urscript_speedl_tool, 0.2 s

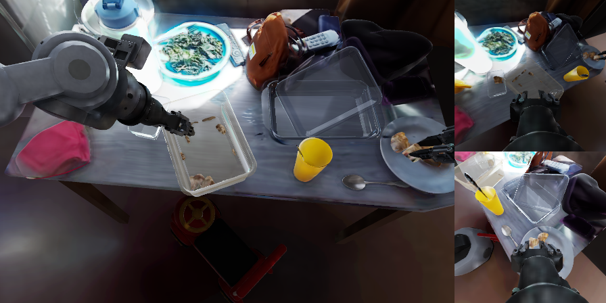R 443 616 315, -31 90 31, 65 -3 76, 32. L -96 543 326, 32 91 26, 88 -18 -45, 39. Camera 697, -1 89 45, 100 1 0

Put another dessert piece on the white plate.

speedl(in_tool([0.000, 0.000, 0.000, 0.00, 0.00, 0.00]), a=5) # right
rq_move(169) # right
speedl(in_tool([-0.044, 0.101, 0.010, -0.22, -0.11, 0.67]), a=5) # left
rq_move(143) # left
